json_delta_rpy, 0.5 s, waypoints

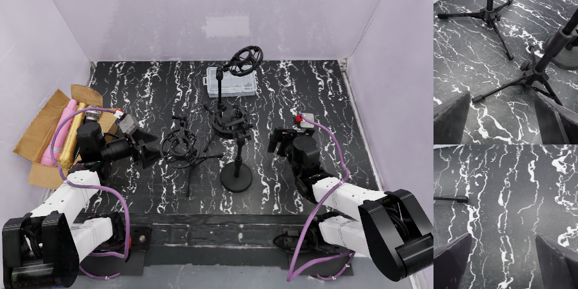R 322 -220 89, 95 8 -30, 4 -99 -15, 70. L 263 186 133, 51 -84 -21, -83 -54 16, 71. Camera -131 -17 834, 49 2 -87, 1 -100 -2

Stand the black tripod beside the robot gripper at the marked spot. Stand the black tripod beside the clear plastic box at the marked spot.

{"right": {"position": {"x": 16.7, "y": 71.3, "z": 5.0}, "rotation": {"roll": -2.2, "pitch": -8.7, "yaw": 18.1}, "grip": 0.81}, "left": {"position": {"x": -38.4, "y": -26.7, "z": -13.6}, "rotation": {"roll": -2.2, "pitch": -9.8, "yaw": -14.9}, "grip": 0.81}}
